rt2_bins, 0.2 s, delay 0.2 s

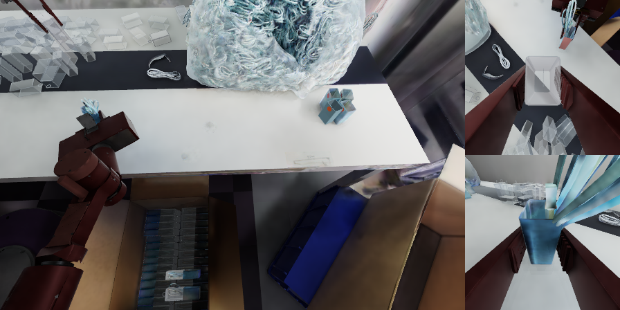R 550 -12 734, 14 94 -31, 99 -14 1, 29. L 621 165 885, 6 -50 -86, -99 -12 0, 30. Camera 622 -505 1169, 28 30 -91, 73 -68 0

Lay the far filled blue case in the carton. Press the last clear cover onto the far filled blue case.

0 128 128 128 128 127 128 255 111 90 131 128 128 112 255
